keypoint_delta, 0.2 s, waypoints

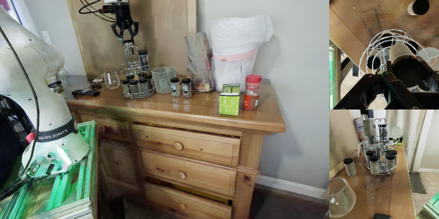R -196 64 927, -1 100 0, 89 1 45, 45. Camera 340, -5 45 89, 99 10 0

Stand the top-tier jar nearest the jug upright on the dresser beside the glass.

R492500508537500518466500482
